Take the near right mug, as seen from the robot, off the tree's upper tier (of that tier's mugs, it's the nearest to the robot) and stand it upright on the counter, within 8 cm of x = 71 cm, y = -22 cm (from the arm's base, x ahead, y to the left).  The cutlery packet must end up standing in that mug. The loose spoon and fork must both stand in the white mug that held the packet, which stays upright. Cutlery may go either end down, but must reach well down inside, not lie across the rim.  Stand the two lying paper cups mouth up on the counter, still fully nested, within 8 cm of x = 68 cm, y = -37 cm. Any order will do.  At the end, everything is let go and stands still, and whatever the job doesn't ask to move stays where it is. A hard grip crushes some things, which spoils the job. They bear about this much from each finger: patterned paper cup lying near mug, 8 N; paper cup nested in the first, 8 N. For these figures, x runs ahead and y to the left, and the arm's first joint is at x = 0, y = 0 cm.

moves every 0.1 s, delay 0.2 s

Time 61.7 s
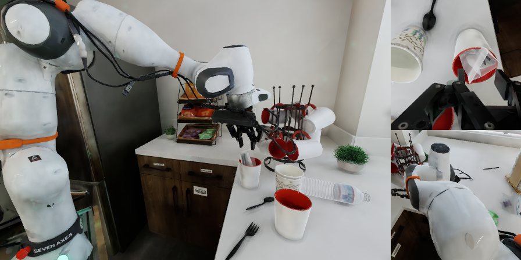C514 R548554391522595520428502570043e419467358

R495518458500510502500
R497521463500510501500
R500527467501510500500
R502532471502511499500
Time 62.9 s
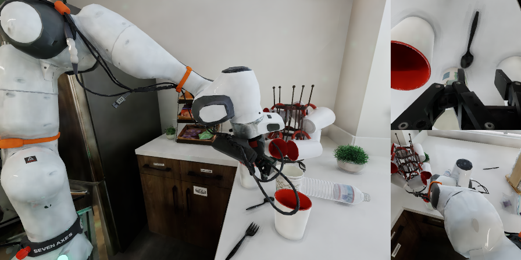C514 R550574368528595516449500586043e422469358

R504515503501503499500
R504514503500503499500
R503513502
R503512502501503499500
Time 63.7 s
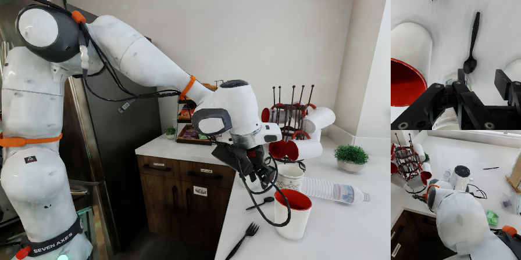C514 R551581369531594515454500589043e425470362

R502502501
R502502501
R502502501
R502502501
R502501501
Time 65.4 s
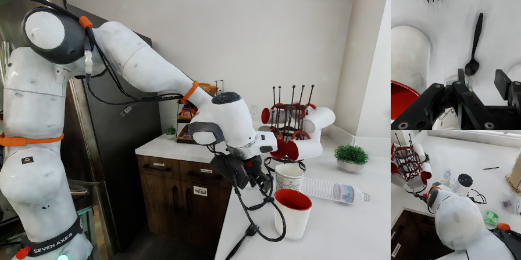C514 R550589368540590520456499590043e426471362

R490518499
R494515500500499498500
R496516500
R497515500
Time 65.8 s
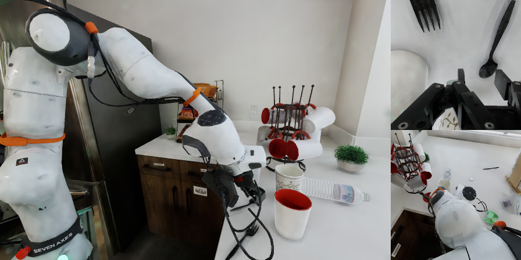C514 R547595367543588521456500590043e428472362

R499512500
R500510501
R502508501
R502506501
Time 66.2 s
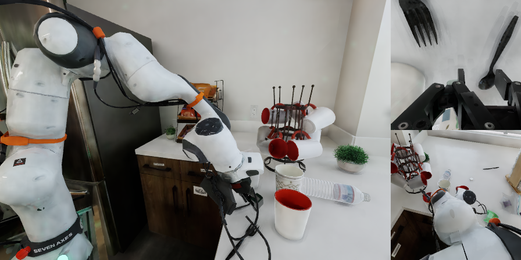C514 R545599367543588522456500590043e430473363

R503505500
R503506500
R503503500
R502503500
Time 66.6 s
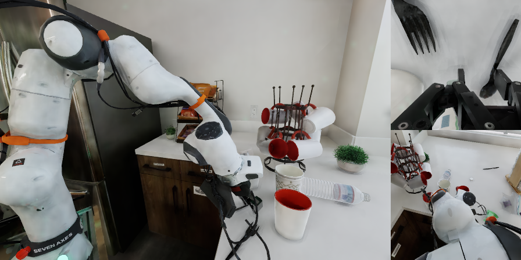C514 R545602367543588522456500590043e431474364

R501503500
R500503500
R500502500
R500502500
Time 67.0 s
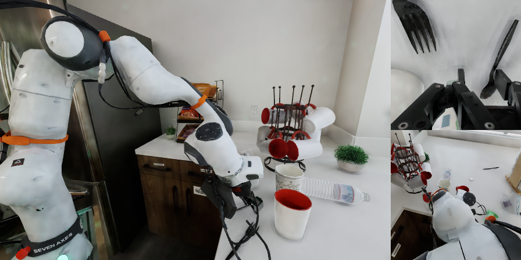C514 R546602367543587522456500590043e432475364

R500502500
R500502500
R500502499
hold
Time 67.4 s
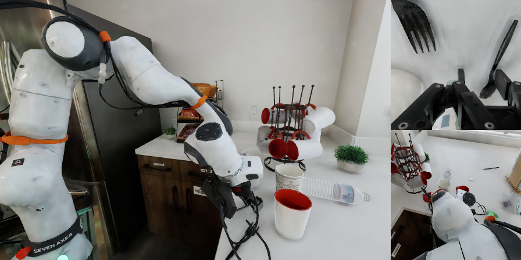C514 R546602368544587522455500590043e432475364

hold
R497492499
R495482498
R484479497
R471477496501499500500
R460480498
R455482499503498501500
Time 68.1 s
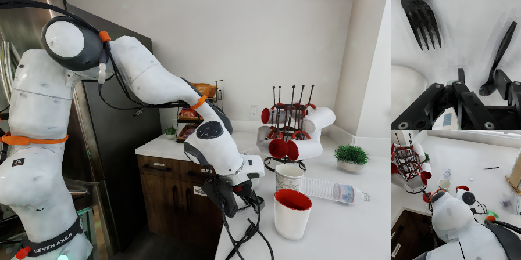C514 R546601366544588520455503589043e430474363

R457484500503497501500
R466485502503497500500
R474491502502498500500
R480496503
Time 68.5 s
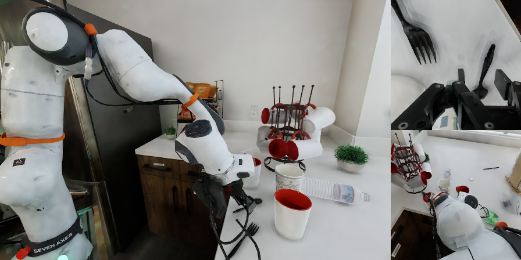C514 R538600365543588520455502589043e426471361

R484498504
R487499504
R490499504
R492500504
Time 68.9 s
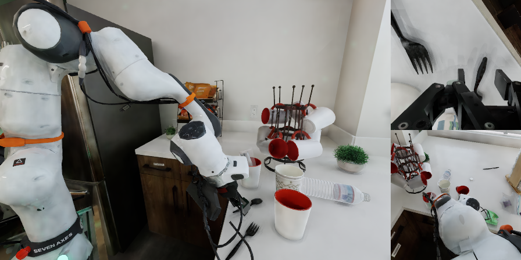C514 R534601364542588521454501589043e424470360

R493502505
R494504504
R495502504
R497499503
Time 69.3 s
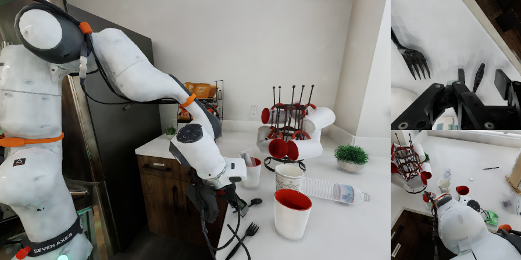C514 R533602365543588521454501589043e425470360

R497499503
R497499503
R497499503
R497499503
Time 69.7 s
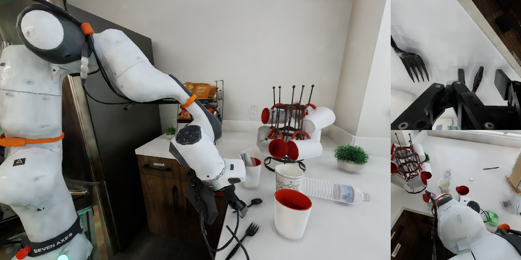C514 R533603365543588522454501589043e425470360

R497499503
R497499503
R497499503501499500460
R497499503501499500460
R497499502501499500460
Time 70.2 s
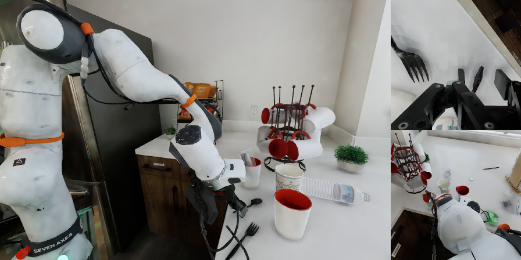C514 R533603365543588522454501589042e425470360

R497500499501500500469
R497501498500500500479
R498501497500500501488
R498501497500500501491
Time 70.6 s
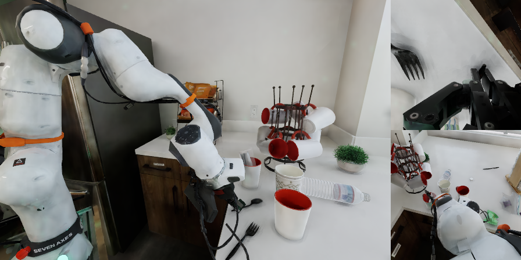C514 R533602366543587523453500588010e425470360

R498501497500500501491
R498501497500500501491
R498501497
R498501497
R498501498
R498501498
R496489499498501503491
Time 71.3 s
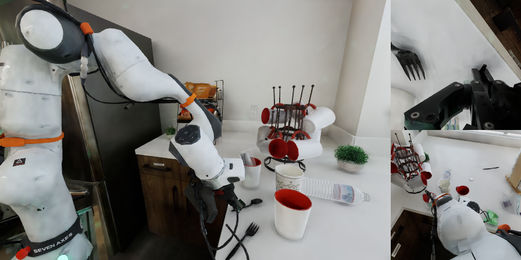C514 R533602366543587522453501588008e424470360

R495487499497501503491
R494477501496502504491
R495475505497502502491
R499468506497502503491
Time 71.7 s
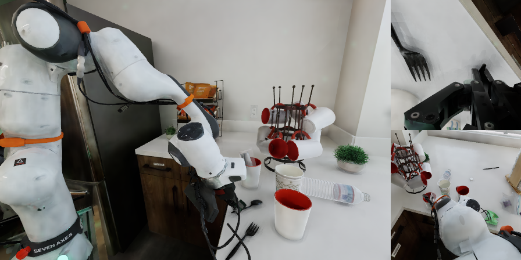C514 R531602363539590519452502588008e423469359

R501466505497502503491
R504459505496502505491
R504463505497502505491
R508454502494502508491
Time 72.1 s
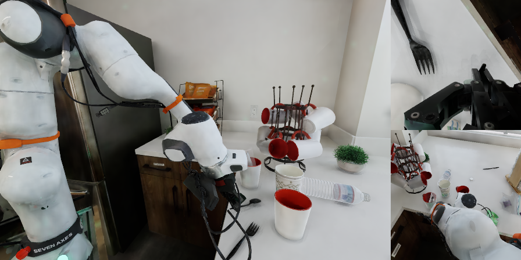C514 R530596362534593512452507587008e418467355

R513446499491501511491
R520438496488500514491
R526434494486499515491
R530435493485496514491
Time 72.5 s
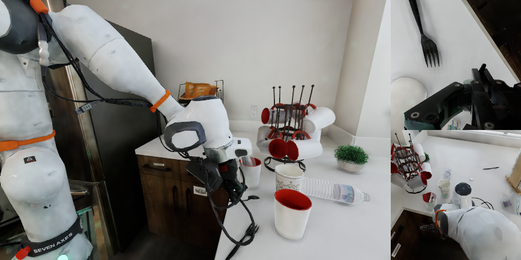C514 R529588361524597504450508586008e415465351

R533439493484493514491
R536445493484490514491
R539451493483487514491
R542454492483484514491
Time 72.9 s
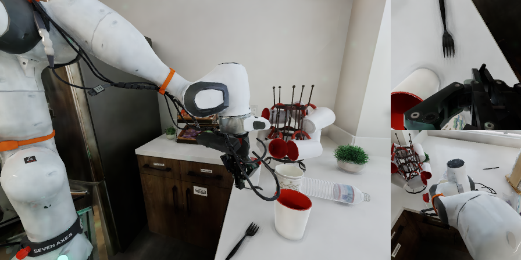C514 R532570357505599491443510582008e417466352

R543456491484482514491
R543457491484481514491
R543457492485481514491
R543463491485480514491
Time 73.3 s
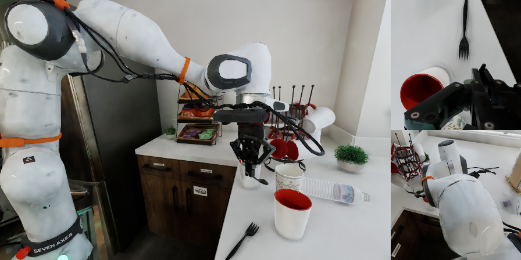C514 R538560352494598479432511572008e425470360

R543468490486479513491
R544477486486477512491
R544484483487476511491
R541489484488477510491
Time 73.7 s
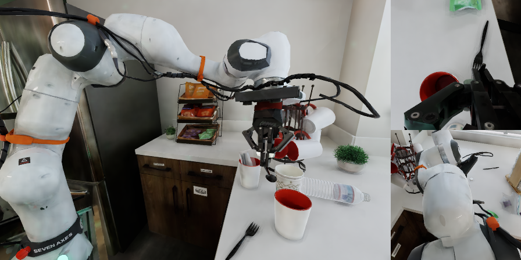C514 R546550345485591462417509555008e437479367

R537491487490480509491
R533491492492482508491
R526492500495487505491
R523492503496489504491
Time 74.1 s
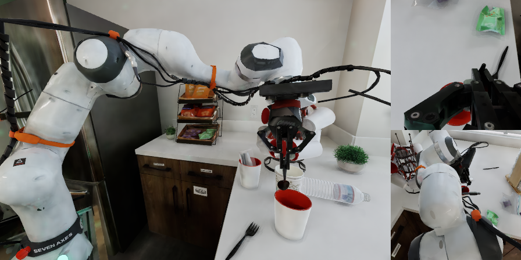C514 R554548336484584449407505537008e445487370

R521492504497490503491
R520492504497490502491e513513496
R519493504498491502491e512511495
R519494505499491502491
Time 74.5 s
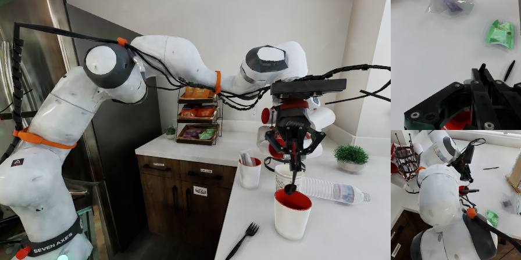C514 R557547333485581443404502529008e449490370

R518494505499492502491
R518494505499492502491
R517495508499493501491
R515496511500494500491
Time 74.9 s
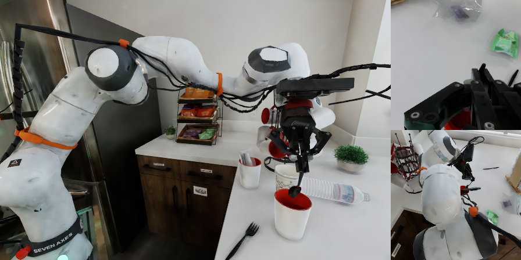C514 R559546331485579441403500524008e450491369

R514497513501496500491
R513497514501496499491
R512497513501497499491
R512497513501497499491
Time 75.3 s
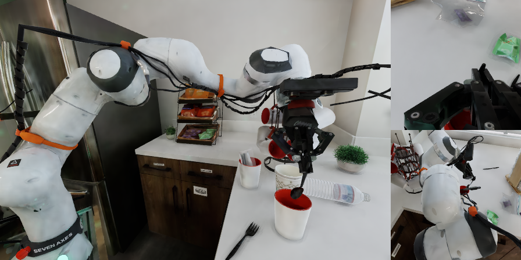C514 R560546330486578439402499522008e451492369

R510496511501497499491
R508496508
R505496505
R502497502
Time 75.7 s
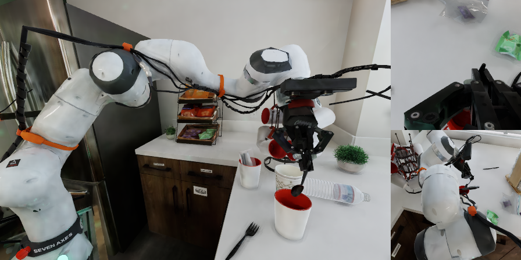C514 R562546333488579439402500519008e452493369

hold
hold
hold
hold
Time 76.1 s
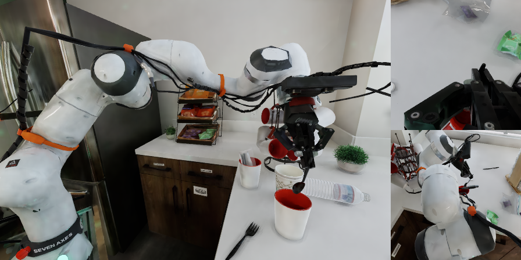C514 R563545333488579439402500519008e452494369

hold
R497514503
R495527505
R496540508
R498548510
R499543510
R500539510500501497491
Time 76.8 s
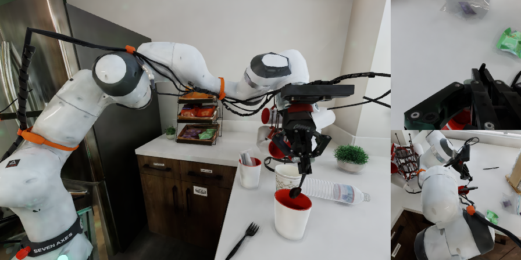C514 R562551334487578439402498518008e453495370

R500533509501501496491
R501528508501502496491
R500525507501502496491
R500521507501502496491
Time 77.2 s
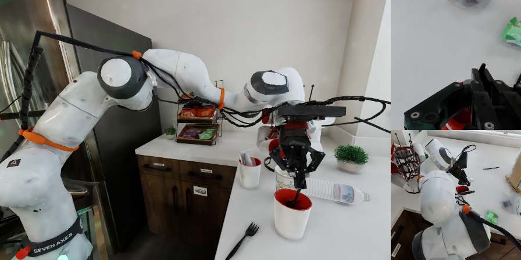C514 R563562336486578438402497518008e453497371

R500519507502501496491
R500517506502501496491
R500516506502502496491
R499515506502502496491
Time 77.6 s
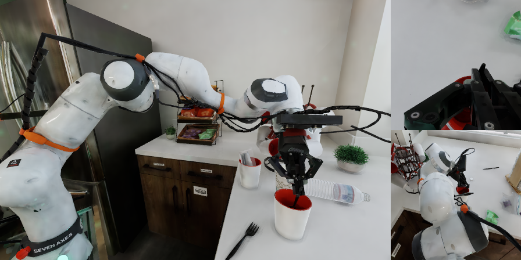C514 R563567337487577438402497517008e454498372

R500516506502502496491
R500514506502502496491
R499511506502502496491
R499509505502502496491
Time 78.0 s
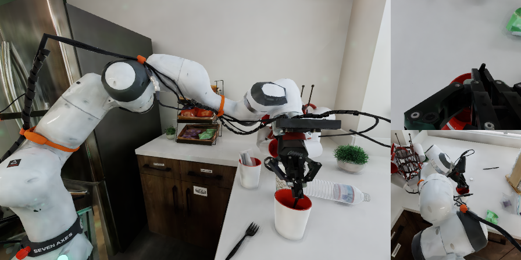C514 R563570338487577438402497518008e454498372

R499507505502502496491
R499507505502502496491
R499506505502501496515
R498505504502501497515
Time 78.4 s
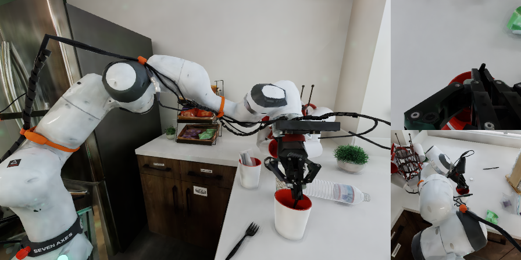C514 R563571338487578438402498518008e454499373

R497502502501501498514
R496498500501501499506
R497496499
R498496499
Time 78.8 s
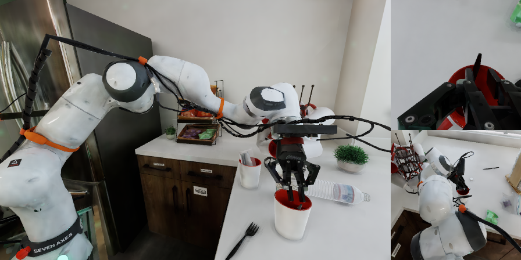C514 R564573339488578439402500519023e454498373

R499497499
hold
hold
hold
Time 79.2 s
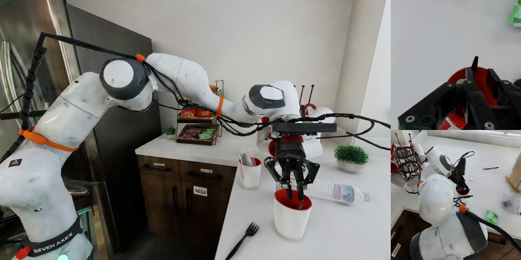C514 R563572339488579440402500520023e453497373

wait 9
R501485499
R500470499
R492464498504502498500
R482462498508505497500
R467470497513509495500
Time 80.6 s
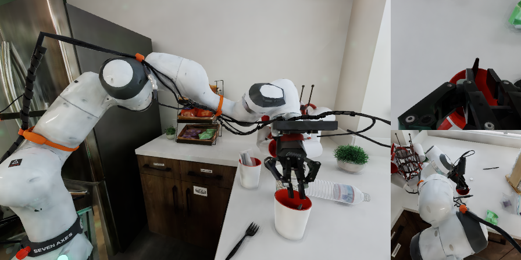C514 R564568339490579440402502519023e452495372

R455480496518512493500
R447493496521514491520
R445503498523515489520
R443511500523515488517
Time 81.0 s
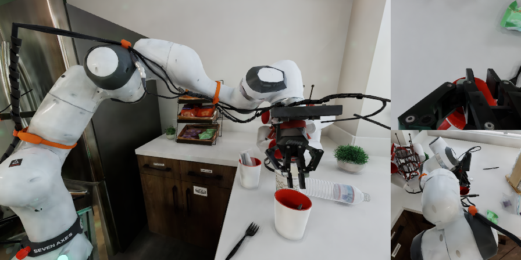C514 R558560336491587451404506528025e445486368

R443516502523515488508
R444520505523514488500
R446521506524514488500
R450521508524514488500
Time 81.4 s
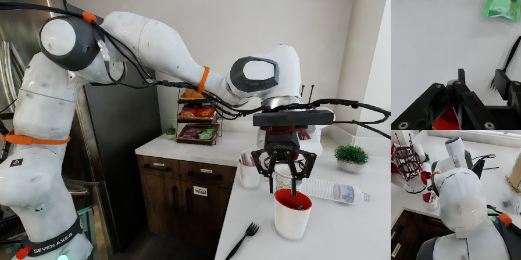C514 R547564332496595470410509543043e433475359

R454520508524514487500
R460520508523514487500
R464520508523514487500
R473513509517510491500
